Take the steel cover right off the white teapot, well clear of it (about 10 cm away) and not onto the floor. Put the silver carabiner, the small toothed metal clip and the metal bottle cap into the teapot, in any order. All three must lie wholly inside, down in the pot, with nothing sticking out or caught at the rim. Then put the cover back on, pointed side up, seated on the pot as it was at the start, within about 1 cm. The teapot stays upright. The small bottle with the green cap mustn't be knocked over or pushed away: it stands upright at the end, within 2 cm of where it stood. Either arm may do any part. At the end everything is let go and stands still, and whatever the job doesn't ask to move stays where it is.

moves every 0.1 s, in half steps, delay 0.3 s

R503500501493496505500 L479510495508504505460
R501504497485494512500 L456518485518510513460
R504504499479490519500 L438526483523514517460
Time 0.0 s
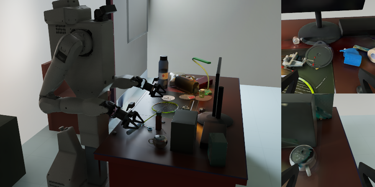C519 R497679623587536465464497407089e350668684 L542676741588535469466503406089e390667793

R507502495475486520500 L433526482523516517477
R507500495472484523500 L436526484523518515493
R507498495471484524500 L435526482521518516500
R509496496470482522500 L435526482522518517500
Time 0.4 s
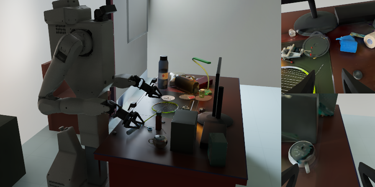C519 R499680624585541467471483406089e350668676 L532681739582548469459512410033e389665799

R511498496470480522500 L433526482522520517500
R510500492471480524500 L435524482521522516500
R509498490472480523500 L437524485520522514500
R510498492472480521500 L436526484518522514500
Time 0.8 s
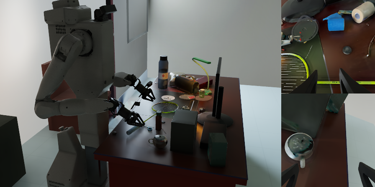C519 R501680626582548469488461409089e350667660 L519687736571563467446519418033e388661809

R510496492470480522500e519482409 L436526484517522517500
R511498494472478521500e524478410 L436526484517524517500
R512496491473478519500 L439524485516524515500
R512496491471476520500 L435524482515522516500e427500421
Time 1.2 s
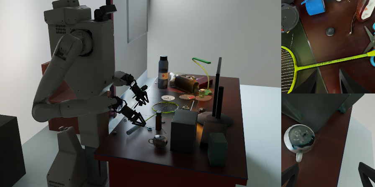C519 R503681627578556472510445417089e353664640 L506693733558575467432522430033e389658816

R511496485470476518500 L425528477512522519500e438498434
R513494484472474517500e530466422 L426528479512524519500e464494467
R513494484472474515500e529470436 L433526481511524517500
R515496494473474514500 L437524481510524515500
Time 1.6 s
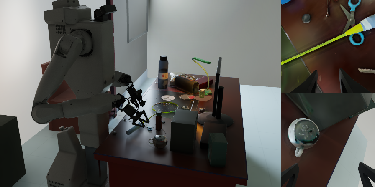C519 R506681629575561475531434431089e359659623 L494698730543584467418520446033e384657813

R514498497473472514500 L439526485510526515500e508498514
R518492485473472513500e530466444 L455520489507520512500e498500501
R519488482472472511500e527474460 L463518486504516509500
R516494492474472510500 L470516488503512507500
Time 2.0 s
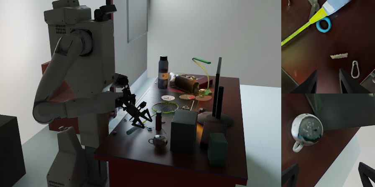C519 R507683631572567480552430452089e365653610 L481703728526591468408513463033e381656812

R513500499477470513500 L470516490503514507500e487500483
R515496488475472512500 L483516496503510503500e471500464
R520490486474472510500e527478470 L488516490501504502500
R519490488475470507500e525480476 L484516491
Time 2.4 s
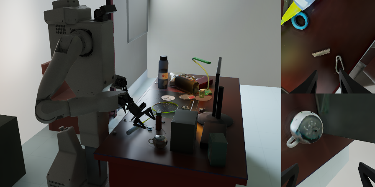C519 R510682631570569484566428477089e371647600 L474706726516593468404508474033e381656812

R516496496478470509500 L490514495500502504500e468496456
R512502498476470511500 L492512497e459496443
R514496491476472509500 L491512493499500503500
R518492491476470509500 L488510490
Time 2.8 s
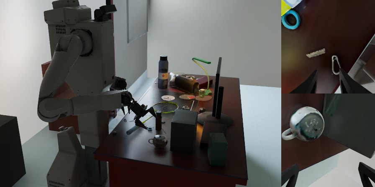C519 R514681631569571488572431505089e377642594 L472709725515594468403507477033e377656807

R515496490476470511500 L492510495501504502500e474494461
R515500490477472513500 L492512497e471494451
R514502492479472512500 L491512493
R514502492480470514500 L491506493
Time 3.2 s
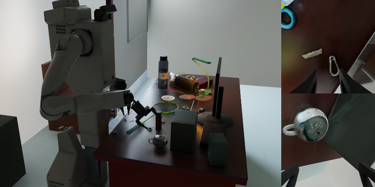C519 R516682632566575491573440532089e382639590 L471711725514594468403507478033e372655800

R512502491479470517500 L496502495
R512502491480472516500 L500500494e494500483
R514502492482470513500 L500500496e494500483
R513506495482470515500 L498500494
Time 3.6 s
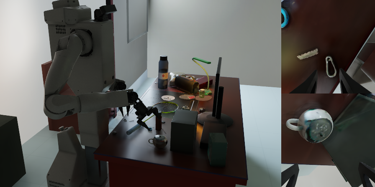C519 R517684632558581494570455556089e388636587 L470713725513594468403506477033e369654795

R511506496482470515500 L497500497
R515504499484468515500
R515504499486468514500
R516504496486468514500
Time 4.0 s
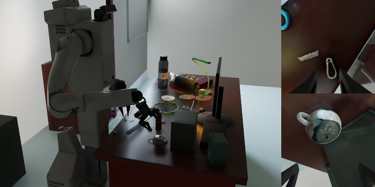C519 R518686632549587495559471575089e394634586 L471712724513594468403506477033e369654794

R514504497489468515500
R514504497489468515500
R514504497490468512500
R513504499491472510500
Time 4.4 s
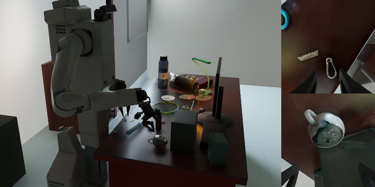C519 R520688632540592498541484590089e401633585 L471712724513594468403506477033e369654794

R511504500493474509500
R509504501495476508500
R508504499495478508500e531470486
R508504499497482508500e533462481
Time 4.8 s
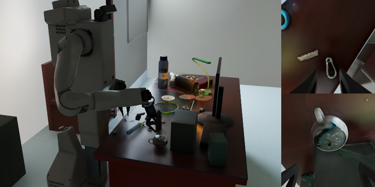C519 R521689632532595499522494597089e407631584 L471712724513594468403506477033e369654794

R511498494497480508500e533460481
R515490484493482505500
R517490483495484504500
R508502493498484505500e525468488
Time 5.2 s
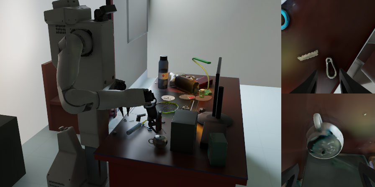C519 R521692635524597502506496600089e412627583 L471712724513594468403506477033e369654794

R504510499498484505500e533448481
R503510497496482506500
R518496487495484504500e545432479
R525494480496488500500e539442485
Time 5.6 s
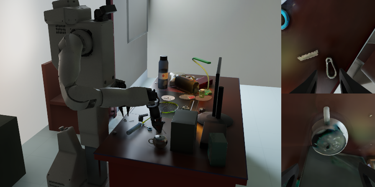C519 R521694635519598503494498600089e418621581 L471712724513594468403506477033e369654794

R518500487497492499500e531456491
R514504491497496499500
R509508496498496501500
R503516503e519484499
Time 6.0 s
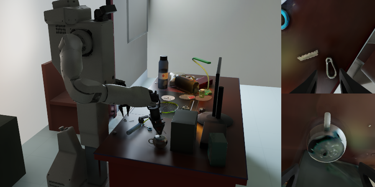C519 R523695633517598503485499599089e423613578 L471712724513594468403506477033e369654794

R501516504501496502500e519482499
R508502499
R516488498
R510492498
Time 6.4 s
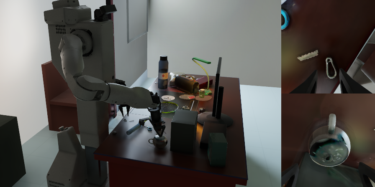C519 R521700633514599503482500598089e426610578 L471712724513594468403506477033e369654794

hold
hold
hold
hold
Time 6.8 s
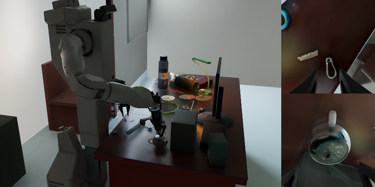C519 R524697632516599503483500598089e427609578 L471712724513594468403506477033e368654793

R501508504 L495514504
R503514503 L492526507
R506516504497500499500 L490534508
R508514505 L493534505
R505522507 L498524501
R503532503 L500518500
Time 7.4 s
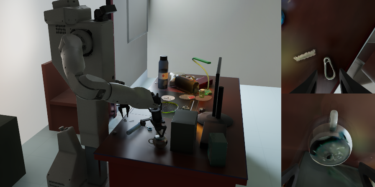C519 R525699632517599502483501598089e428609578 L469717725513594468403506478033e368654793

R498532501 L502508499
R496526501 L503504501e508504510
R499510503 L503504501500500500479e508504510
R502502499 L503504503500500500479
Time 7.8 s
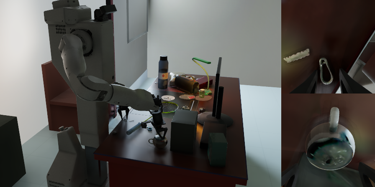C519 R526704633517599501483502598089e429611580 L469720725512594468403505478033e367653793

L503504503502500499489
L500504500502500499493
L501504502502500499493
L501504502501500502493
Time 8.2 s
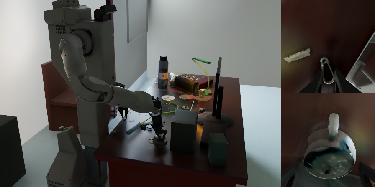C519 R525705633517599501482502598089e430612580 L469720725513594467403505478018e367653794

L501488502
L500472500
L502460499
L503458497
